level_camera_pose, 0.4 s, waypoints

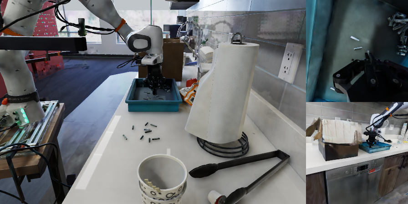R 9 364 988, 0 100 1, 95 -1 32, 7. Camera 380, 0 39 92, 100 0 0
R502591497500600501595499532007

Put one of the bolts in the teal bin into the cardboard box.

R502586497499600500595501532000
